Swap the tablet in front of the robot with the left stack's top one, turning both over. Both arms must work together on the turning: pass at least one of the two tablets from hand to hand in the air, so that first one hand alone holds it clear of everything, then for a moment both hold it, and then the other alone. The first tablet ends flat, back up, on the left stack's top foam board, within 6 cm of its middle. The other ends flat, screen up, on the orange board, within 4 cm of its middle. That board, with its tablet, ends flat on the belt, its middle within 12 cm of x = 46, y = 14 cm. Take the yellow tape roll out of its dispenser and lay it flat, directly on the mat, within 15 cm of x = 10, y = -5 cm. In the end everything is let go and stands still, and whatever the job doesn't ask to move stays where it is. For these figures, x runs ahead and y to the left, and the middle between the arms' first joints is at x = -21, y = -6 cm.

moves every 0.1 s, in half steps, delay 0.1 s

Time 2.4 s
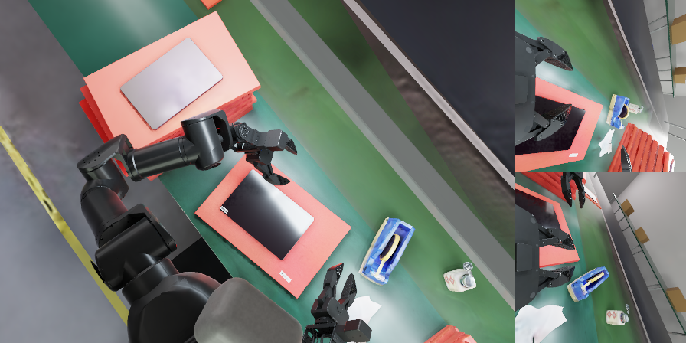C579 R558808242540553575564543436040e495774118 L526818312568570477474494404080e406765294

R438516477505488519500e494466456 L471526475497522514500
R435518475506488522500 L472528473497524514500
R436518476504488521500 L473528476497522512500
R436520476504488521500 L476530475497522512500
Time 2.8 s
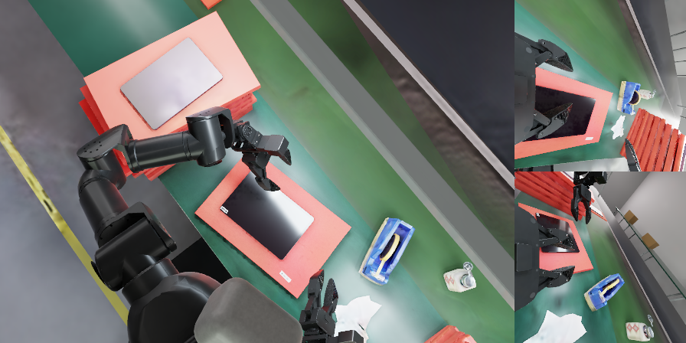C579 R544811237522554581562557445040e493767109 L519824306555575463458487410078e407761299

R435520475504488521500 L477536473497522514500
R437520474504490521500 L478534476497522514500
R436518476504488521500 L478534476497522514500
R433520474505486524500 L478534474497522514500
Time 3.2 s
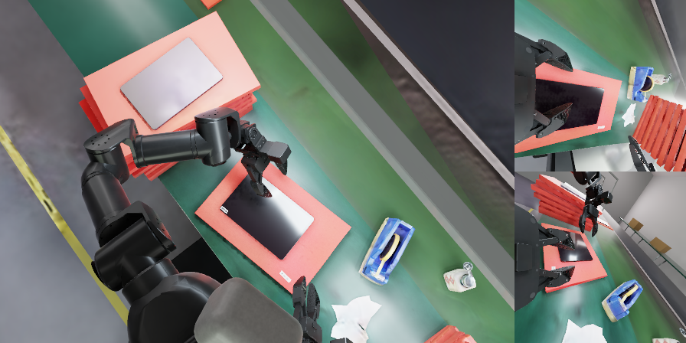C579 R530814233507552585557568454040e491761104 L514831300541578453446480419078e411759303

R438520477504488521500 L480532475495522511500
R438524477503490523500 L491518485498512506500
R431522478505488524500 L499508497
R438522477502488520500
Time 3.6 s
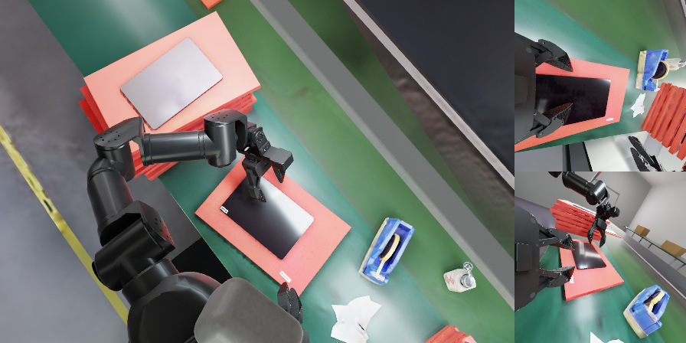C579 R519816230493548587550577461040e492758101 L512835297532579448439476424078e414759304

R440528482501492524500
R438536487499494528500
R457528493498496521500
R475528503497500518500
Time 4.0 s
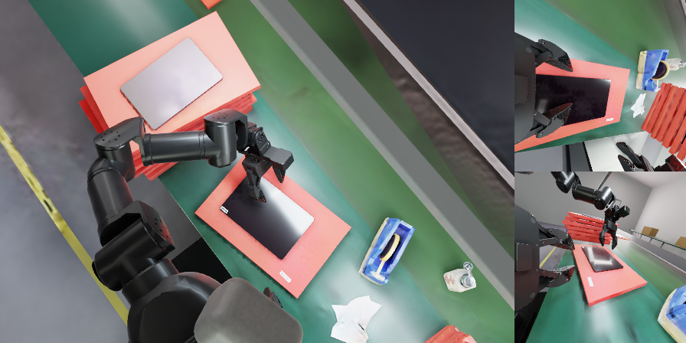C579 R507822227480546587538585464040e492757100 L512835297532579449439476424078e414759304

R478536506494502519500
R478538506492502518500
R489520506496502509500
R493516506497502507500
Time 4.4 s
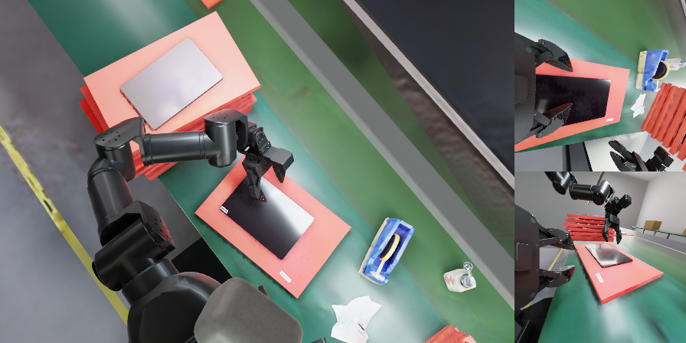C579 R503828227475546585527588460040e492761103 L512835297532579449439476424078e414759304

R491520505496502509500
R491520505496502509500
R492516503496502509500
R492514503497502507500
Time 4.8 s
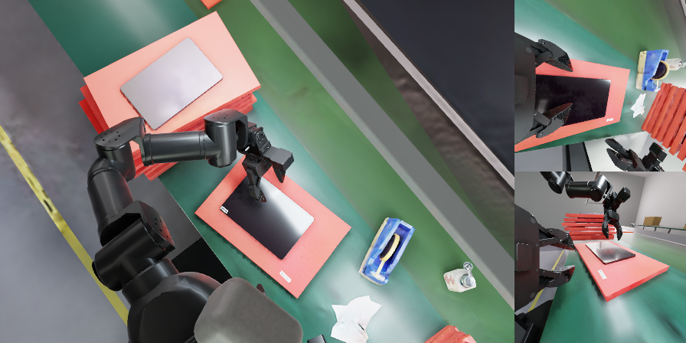C579 R501832228474547584521588458040e491763106 L512835297532579449439476424078e414759304

R494514504497502507500
R494514504497502507500
R494514504498502506500
R495508502
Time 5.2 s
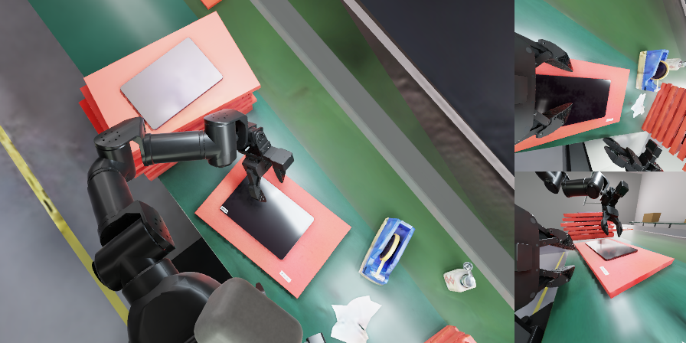C579 R500835229473547584516588456040e491765107 L512835297532579449439476424078e414759304

R497504501
hold
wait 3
L501506498
L502512496
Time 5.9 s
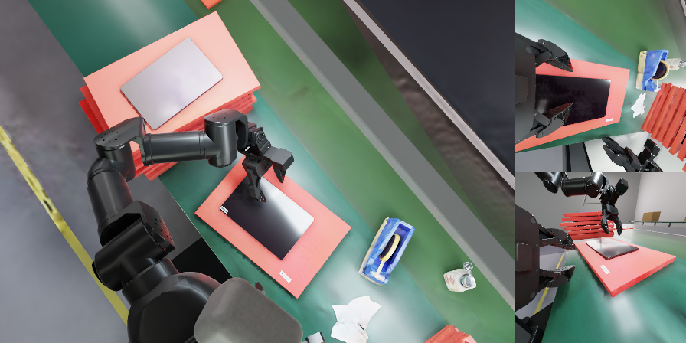C579 R500836229473547584515588455040e491765108 L512835297532579449439476424078e414759304

L500512496
L500512496
L500514496
L498514495
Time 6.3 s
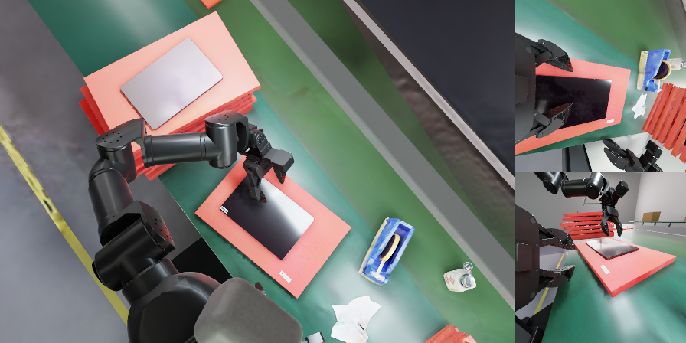C579 R500835229473547584515588455040e491765108 L512837296533580449439476424078e414760303

L497514497
L497516497
L498516495
L498516495
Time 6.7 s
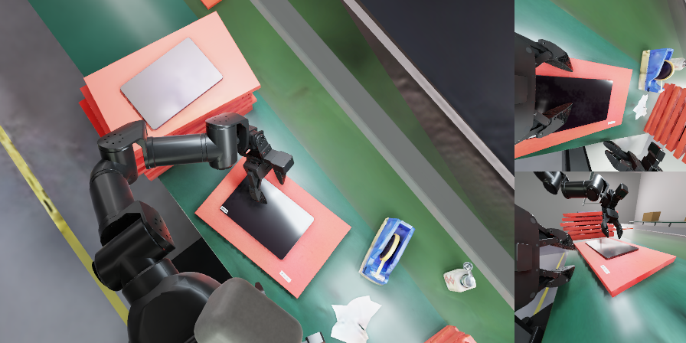C579 R500836229473547584515588455040e491765108 L513840296533580449439476424078e415761303

L497516497
L496512498
L496514498
L496516498
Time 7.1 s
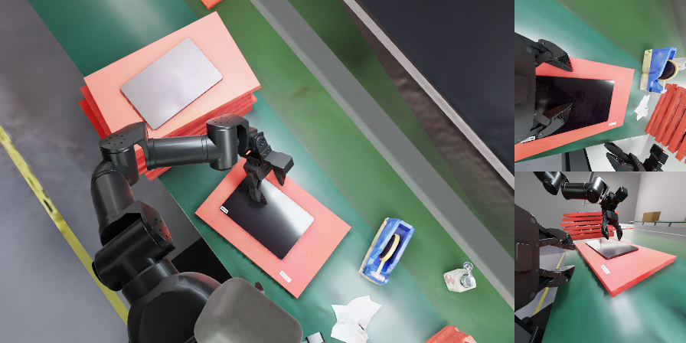C579 R500836229473547584515588455040e491765108 L513842296533579449439476424078e415762302

L497518497
L497516497
L500500500
hold
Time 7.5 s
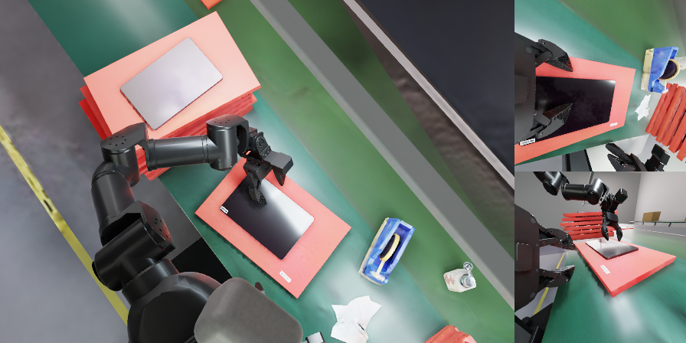C579 R500836229473547584515588455040e491765108 L513843296533579448439476425078e416763302

L498500499
hold
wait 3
L493500495
L490498492500502500500
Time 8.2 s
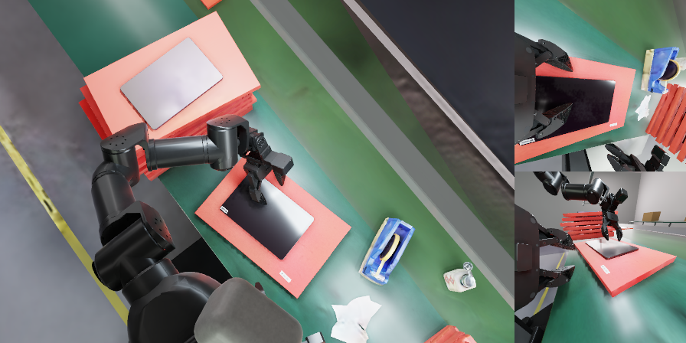C579 R500836229473547584515588455040e491765108 L512843296532580449439476424078e415762302

L479498476
L470498464
L463500454
L459500446
